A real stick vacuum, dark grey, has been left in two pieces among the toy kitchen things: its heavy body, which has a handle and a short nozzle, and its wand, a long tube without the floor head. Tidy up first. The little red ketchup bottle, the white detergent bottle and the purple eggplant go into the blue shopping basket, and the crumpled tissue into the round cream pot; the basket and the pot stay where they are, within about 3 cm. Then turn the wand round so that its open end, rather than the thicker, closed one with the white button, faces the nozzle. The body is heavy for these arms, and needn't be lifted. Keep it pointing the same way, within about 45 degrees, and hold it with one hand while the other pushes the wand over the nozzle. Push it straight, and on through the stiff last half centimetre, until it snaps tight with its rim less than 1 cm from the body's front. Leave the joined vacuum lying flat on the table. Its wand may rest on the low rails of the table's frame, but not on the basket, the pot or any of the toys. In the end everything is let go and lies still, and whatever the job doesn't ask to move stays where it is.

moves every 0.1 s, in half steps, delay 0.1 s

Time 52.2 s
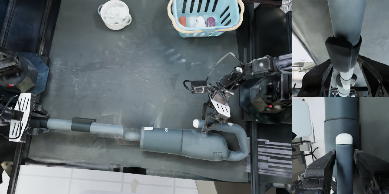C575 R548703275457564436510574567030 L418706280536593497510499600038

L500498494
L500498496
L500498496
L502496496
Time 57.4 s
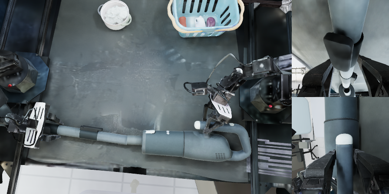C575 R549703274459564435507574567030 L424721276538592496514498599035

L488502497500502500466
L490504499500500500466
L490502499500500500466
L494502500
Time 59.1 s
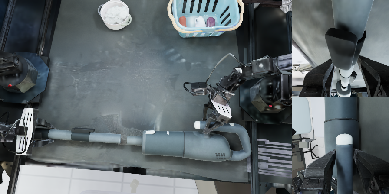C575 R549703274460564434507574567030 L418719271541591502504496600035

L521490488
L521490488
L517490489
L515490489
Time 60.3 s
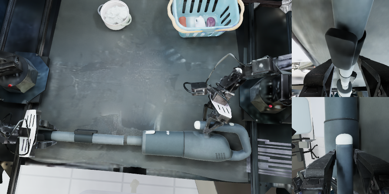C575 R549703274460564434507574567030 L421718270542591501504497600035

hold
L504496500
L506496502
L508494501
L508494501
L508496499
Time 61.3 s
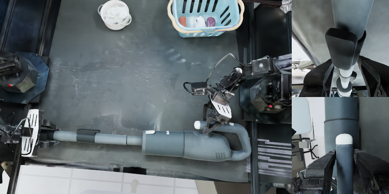C575 R549703274460564434507574567030 L423717270542591501504497600035

hold
L500502502
L500504502
L500504504
L502504504
L506504506
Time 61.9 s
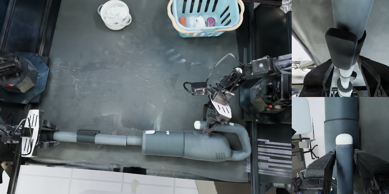C575 R549703274460564434507574567030 L423717270542591500504498600035

L508504505
L510506505
L514506505
L510504503
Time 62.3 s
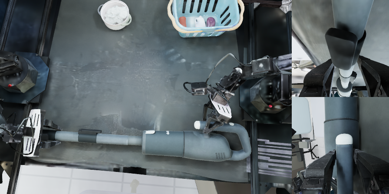C575 R549703274460564434507574567030 L425717270542591500504498600035

L506502502
hold
L500504502
L500504502
L500504502
hold
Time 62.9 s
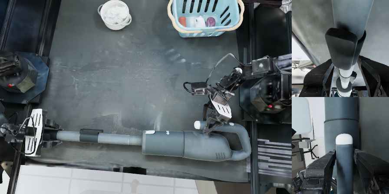C575 R549703274460564434507574567030 L426717270542591500504498600035

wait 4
L504500498
L510500497500498498490
L514502499
L516502499
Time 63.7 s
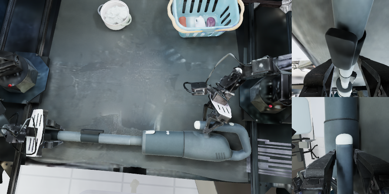C575 R549703274459564434507574567030 L427718270542591501504497600035

L516502499
L516502499
L510500499
L506500500
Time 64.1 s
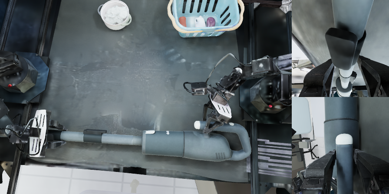C575 R549703274459564434507574567030 L429718270543590501504498600035

hold
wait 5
L506500500498500498490
L514500499
L520502500
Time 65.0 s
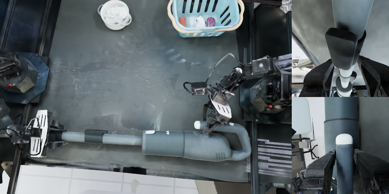C575 R549703274459564434507574567030 L431718270543590500503498600035

L522504500
L522502498500500498490
L518502499
R498500502500502500490 L520498502502500496490
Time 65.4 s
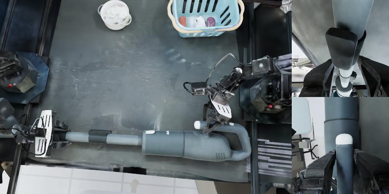C575 R549703274459564434507574567030 L434719269543590500503498600035

R492498505500504502490 L526496504
R489498507500506502490 L533490505500498494490
R487498511500508502490 L539488509502496494490
R483496513500510502490 L543488513501496492490
R481496516500512502490 L547486514501494492490
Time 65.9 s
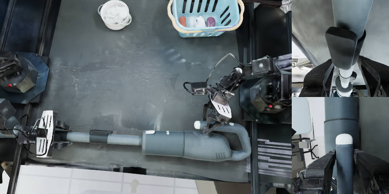C575 R549703274459564434507574567030 L434719269543590500503498600035

R479496516500512504490 L549484516501494492490
R477494518500514504490 L552482518501494490490
R479496516500512502490 L545484516501496492490
R481496514500510502490 L537488513502496494490
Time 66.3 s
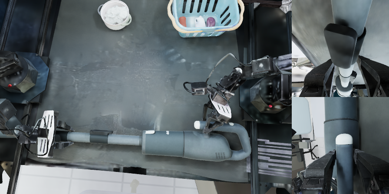C575 R549703274459564435507574567030 L435719269544590500504498600034

R487498509500508502490 L525492510500496496490
R492498505500504502490 L514494503
R498500502500502500490 L506498502498498498490
R504500498500500500490 L498500498498498500490
R504502498 L498500498
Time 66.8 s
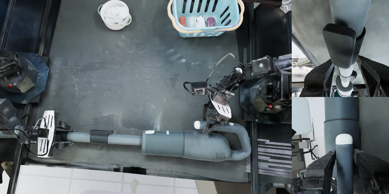C575 R549703274459564435507574567030 L435719269544590500504497600034

R506502498500498500490 L496500498
R506502498 L496500498
R506502498 L496500496
R506502498 L496500498
R506502496
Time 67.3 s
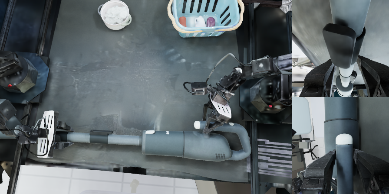C575 R549703274459564435507574567030 L435719269544590500504498600034

R506502498
R504502498
R504502498
R504502498
R504502498
R504502498
R504502498
R504502498
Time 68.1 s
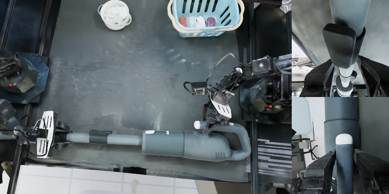C575 R549703274459563435507574567030 L435719269544590500504498600034

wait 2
R502502500 L510500503
R498500502500502500490 L521500506
R494500504 L527496508
R489498509502506500490 L533494511502500498490
R485496511500508502490 L537492515502498496490
